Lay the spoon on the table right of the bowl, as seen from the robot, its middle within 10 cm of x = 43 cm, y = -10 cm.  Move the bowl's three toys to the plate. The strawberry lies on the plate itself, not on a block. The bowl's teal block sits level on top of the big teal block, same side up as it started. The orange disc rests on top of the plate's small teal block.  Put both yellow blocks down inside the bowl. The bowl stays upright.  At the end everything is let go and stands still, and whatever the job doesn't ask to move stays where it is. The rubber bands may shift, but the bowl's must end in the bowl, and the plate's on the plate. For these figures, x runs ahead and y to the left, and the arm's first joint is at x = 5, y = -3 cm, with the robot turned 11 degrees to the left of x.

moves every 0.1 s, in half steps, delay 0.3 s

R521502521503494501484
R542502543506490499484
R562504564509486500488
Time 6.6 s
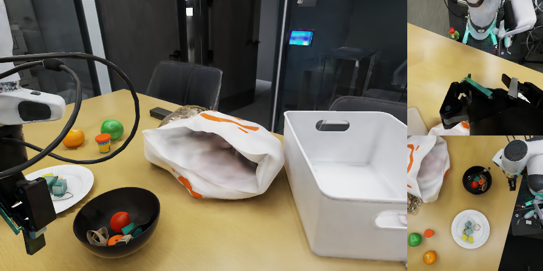C527 R432574311496599484406502535085e396487211

R557500553504488500500
R566502558504484500482
R574504565506482499482
R578504570508478498485
R584510574507478497484
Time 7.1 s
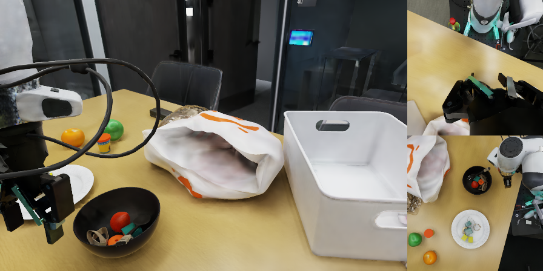C527 R437575318496599489405500531068e399484215

R585514575507476497489
R582518573507478497492
R563512555505482497500
R557512547503486497500
R550510543503488497500
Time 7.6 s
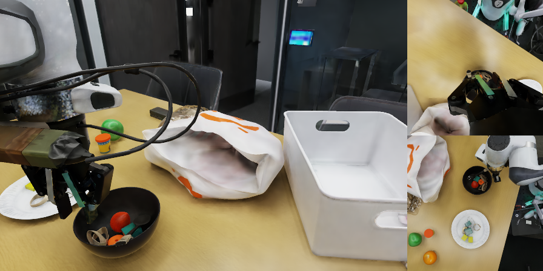C527 R448577329498600495402499520040e404478226

R550508541505488496500
R545506536503488497500
R541506532503490497500
R537504527503490497500
R533502524503492497500
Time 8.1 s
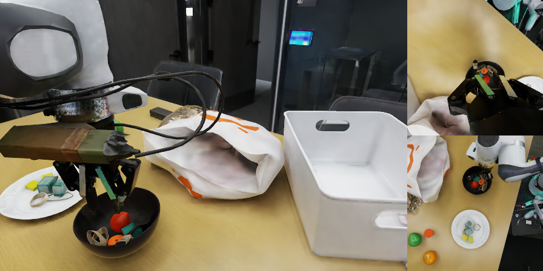C527 R456580337498600498401499513040e409475235

R531502523503492497500
R531500523503492497500
R529500524503492497500
R524500520501494497500
R520498515501494497500
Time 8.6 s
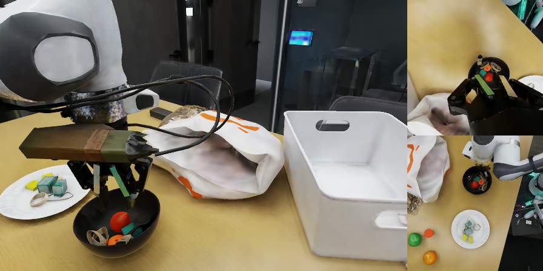C527 R460582340499600499400499510040e411474240

R517498512
R516496510
R515494509
R515494509
R512496508
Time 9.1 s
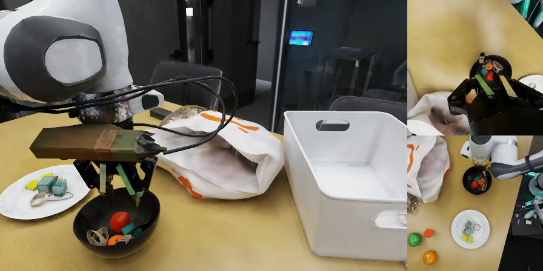C527 R461582342499600499400499508040e412474242

R509498505
R505500502
hold
hold
hold
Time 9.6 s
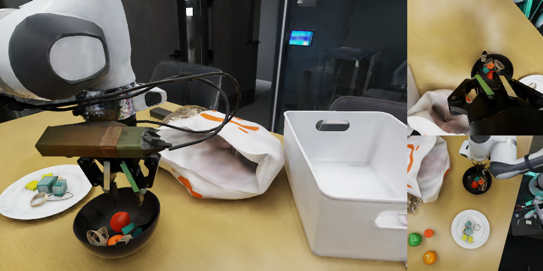C527 R463581343500600500400500507040e412474242

hold
R500530500500502500485
R501556502500502500485
R500558500500502500488
R497568497
R497564497
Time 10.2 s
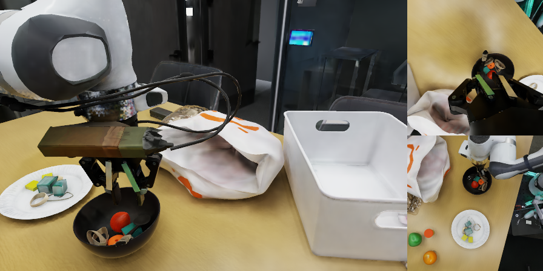C527 R463582343500600500400500506032e413473243

R497558497
R497552497
R496544495
R496536495
R496530495502502499500
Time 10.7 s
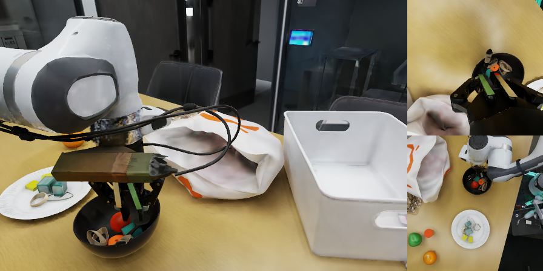C527 R464593344500600500400500507025e415473249

R496526495
R495522494
R493520490
R492520486498502501500
R492516488
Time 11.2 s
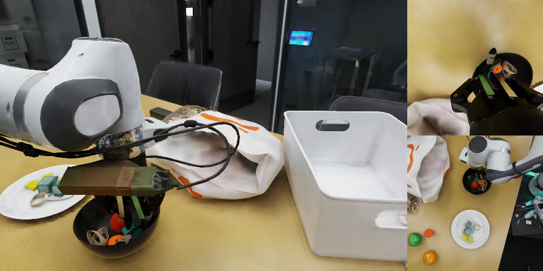C527 R464599345501600500400501507025e417473253

R493512490
R494508492
R494506492
R495504494
R495502494
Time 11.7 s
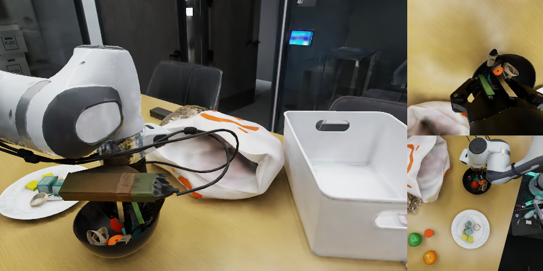C527 R464601344500600499400500506025e417473255

R496502495
R496500495
R498498496
R499496498
R499494498
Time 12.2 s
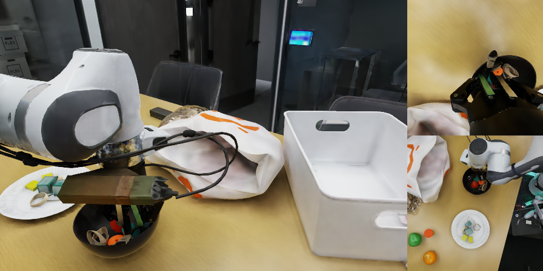C527 R463602343500600499400500506025e417473255

R499494498
R499496498
hold
hold
hold
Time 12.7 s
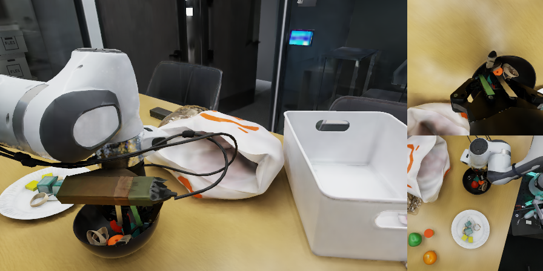C527 R463602343500600500400500507025e417473254

hold
hold
R500500500500500500475
R500500500500500500475
R500500500500500500478
R500500500500500500488
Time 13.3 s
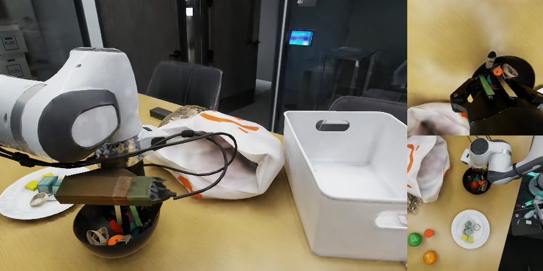C527 R463602343501600500400501507022e417473254

R500500500500500500491
R500500500500500500491
R500500500500500500491
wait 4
R500486500
R500472500
R500438500
R499406498
R499380498
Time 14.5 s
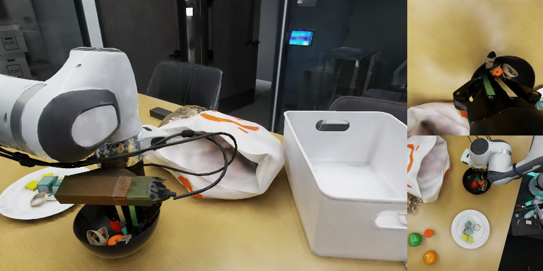C527 R463601343501600500400501507009e417473253

R499366498
R499400498
R499440498
R498476496
R497496499
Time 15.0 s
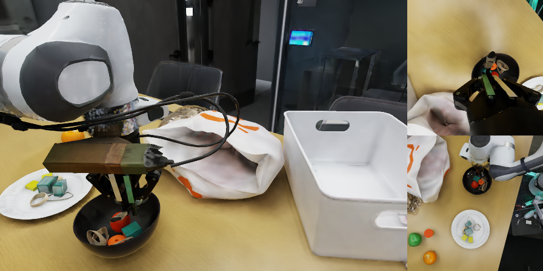C527 R463586343501600501400501508009e413473245

hold
hold
hold
R502498504
R504498505
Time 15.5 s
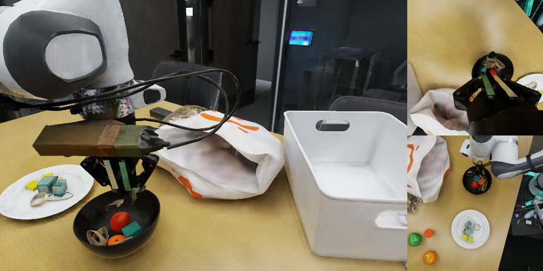C527 R463580343501600502400501508009e412474241

R503498503
hold
hold
hold
hold
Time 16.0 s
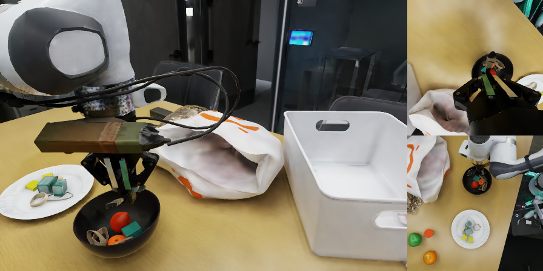C527 R463580343501600500400501508009e412474242

hold
R522502481507500501491
R546502461513500500491
R565504446518498501491
R552504454517496499491
R553506452522494496491
R551508452527494496491
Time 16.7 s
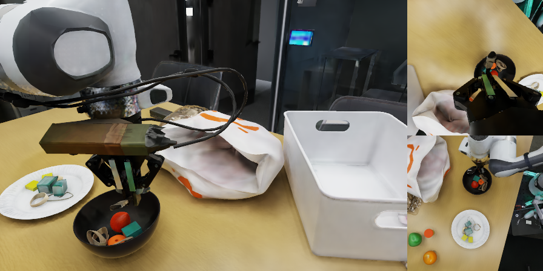C527 R467580341500600500400500509009e412474242

R553508452527494496491
R550514451527494496491
R546516457526494495491
R535526466524492495491
R529534471524492495491
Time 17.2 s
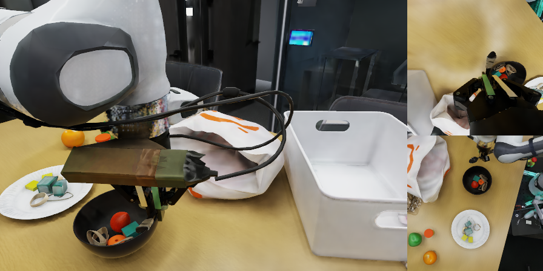C527 R479581332500600510401499511009e411475236

R519544480522492496491
R513548485522494496491
R506566495524494495491
R502582504526496495491
R495576509525496497491
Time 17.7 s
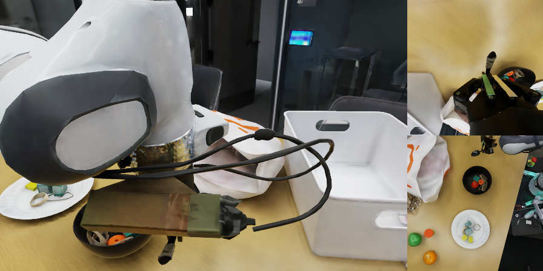C527 R487586325502598520400500510009e412476231

R492576512519496498491
R495568513514496498491
R497562512512496497491
R498556510510496498491
R497548508510498498491
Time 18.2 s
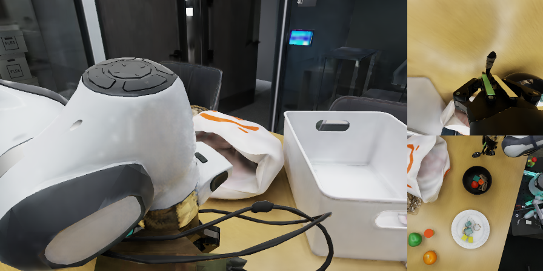C527 R488597324503596529400501509009e416476232

R499540507510498498491
R499534507509498496491
R498530505507498497491
R497524503507498497491
R494524501505498497491
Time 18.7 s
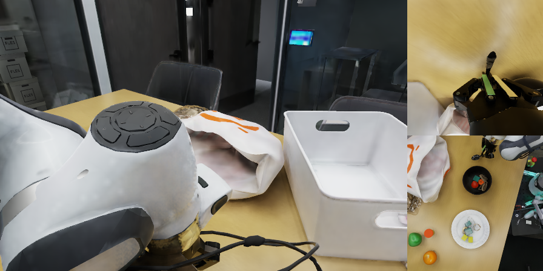C527 R488605325503595532400500509009e422475238

R491522495504498500491
R489520496
R492514497
R493510499
R494508501505498497491
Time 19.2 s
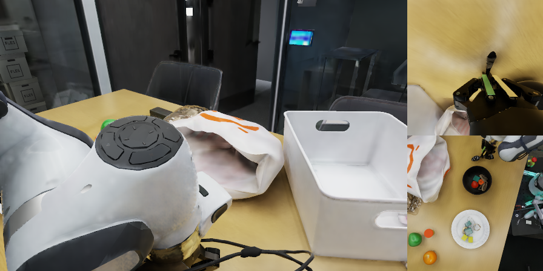C527 R488608325503595532400500508009e424475240

R494508501505498497491
R494508501505498497491
R496508500
R496504500
hold
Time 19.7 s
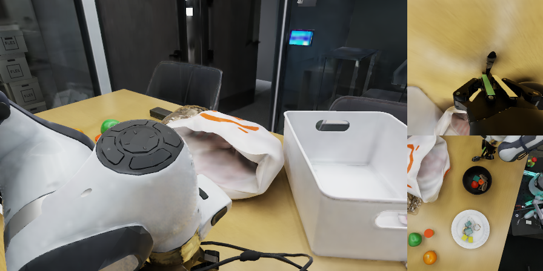C527 R488609325502595532400500508009e424475240

hold
hold
hold
hold
hold
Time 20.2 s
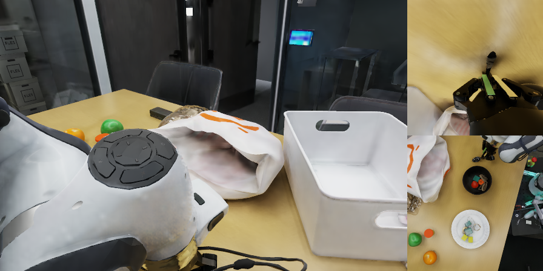C527 R487610324503594534400501507009e425475240

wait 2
R501498502500500500525
R501498502500500500525
R500500500500500500524
R500500500500500500515
R500500500500500500506
hold
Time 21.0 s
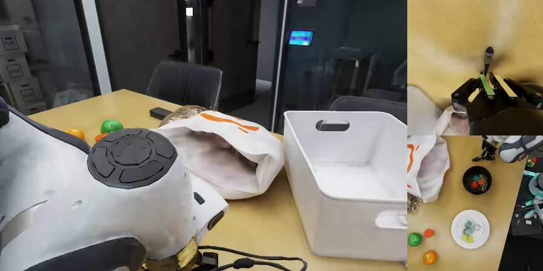C527 R487610325503594534400501507024e425475240

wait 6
R500478500
R500456500
R500424500498498501500
R498400496496494500500
R496402495494488496500
R491412495490480493500
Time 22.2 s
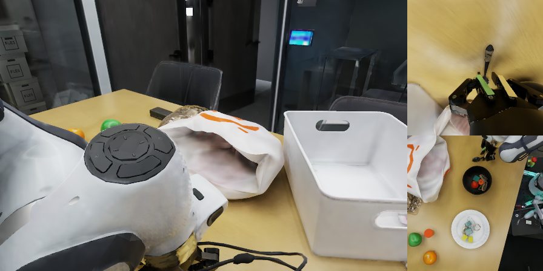C527 R487607325503594535400501507034e423475238

R486434498488476492500
R482450499485474491500
R481464502482474490500
R482472504482472490500
R478480510482466489500
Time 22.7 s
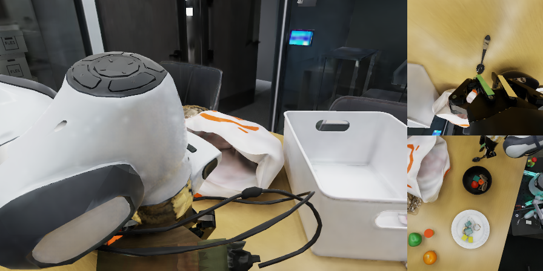C527 R485591328502594535400505493034e415477228

R475482513482462489500
R468486521479456488506
R465488525478454486506
R464490527478450486507
R467494528476450487500
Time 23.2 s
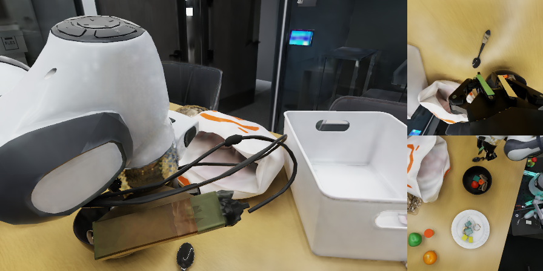C527 R480587332501595530404509475035e414478226

R469498529476448487506
R472502530476448487500
R472504530474448488506
R473506532474448488500
R474508534474448488506
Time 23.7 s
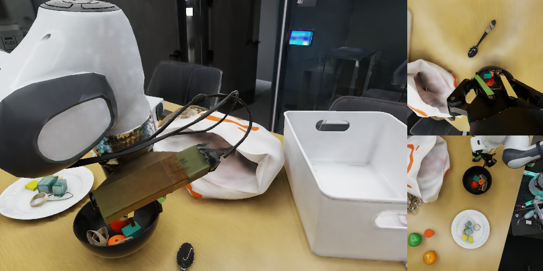C527 R470585338500597523417513446046e416477228

R474510534475448489500
R475512536475448489500
R475514536475448489500
R486510526481462491500
R489512525481468491500
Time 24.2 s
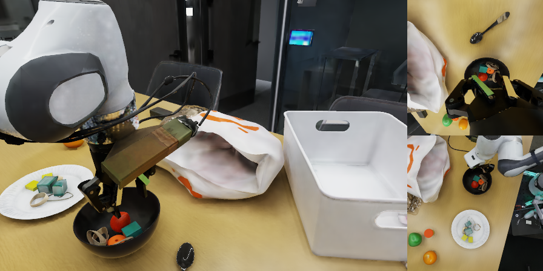C527 R461586346498599514442510419054e420476235

R491512519483472492500
R491512519484474494500
R490512518484476494500
R497508512487484495500
R500508509488488497500
